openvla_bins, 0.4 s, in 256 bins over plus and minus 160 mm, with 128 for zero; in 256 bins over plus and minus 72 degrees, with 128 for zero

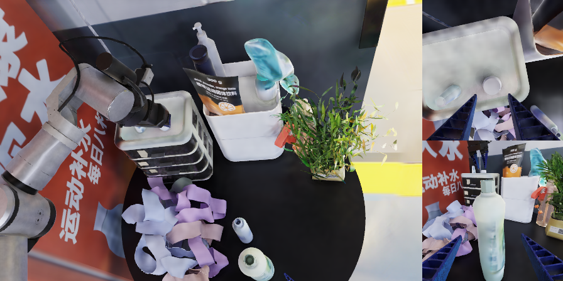R 130 338 798, -41 -76 51, 88 -48 0, 97. L -136 -43 918, 28 13 95, 95 6 -29, 51. Camera 1063, -24 -45 -86

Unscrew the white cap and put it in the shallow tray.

128 128 128 128 128 128 240 124 127 118 128 128 128 126
